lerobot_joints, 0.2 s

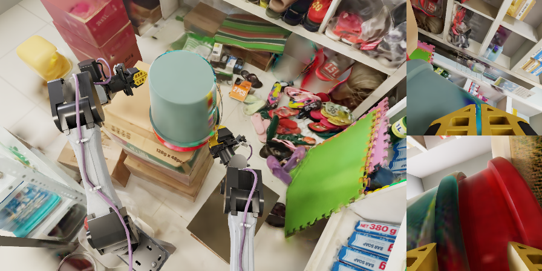R joints 30 194 110 87 -31 110, 456 202 -162, 49 87 4, -26 20 -94, 51. L joints 55 163 103 29 77 -84, 439 513 -34, 91 -40 -12, 27 35 90, 0. Camera 89 -9 702, 34 25 -91, 59 -81 0
{"right_j1.pos": 29.7, "right_j2.pos": 193.9, "right_j3.pos": 109.6, "right_j4.pos": 87.3, "right_j5.pos": -30.6, "right_j6.pos": 110.4, "right_grip.pos": 54, "left_j1.pos": 55.3, "left_j2.pos": 162.7, "left_j3.pos": 102.7, "left_j4.pos": 28.8, "left_j5.pos": 77.2, "left_j6.pos": -84.4, "left_grip.pos": 0}

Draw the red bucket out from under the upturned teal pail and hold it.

{"right_j1.pos": 30.3, "right_j2.pos": 189.7, "right_j3.pos": 113.6, "right_j4.pos": 84.3, "right_j5.pos": -41.1, "right_j6.pos": 109.5, "right_grip.pos": 54, "left_j1.pos": 57.3, "left_j2.pos": 165.8, "left_j3.pos": 102.9, "left_j4.pos": 33.7, "left_j5.pos": 74.6, "left_j6.pos": -84.5, "left_grip.pos": 0}
